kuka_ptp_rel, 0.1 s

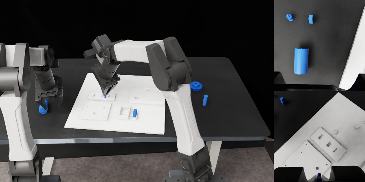R joints 36 115 95 -37 -1 1, 384 36 91, 43 33 -84, 58 -81 -2, 9. L joints -1 103 72 -40 -2 -8, 357 246 51, 32 3 -95, 14 -99 1, 50. Camera -542 -43 776, 81 -4 -59, -5 -100 0

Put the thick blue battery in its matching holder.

R: PTP_REL {A1 0.24, A2 -1.04, A3 -4.21, A4 4.70, A5 -0.09, A6 -0.14}
R: GRIP(0.0)
L: PTP_REL {A1 1.47, A2 0.73, A3 0.68, A4 -0.38, A5 0.35, A6 0.93}
L: GRIP(49.7)
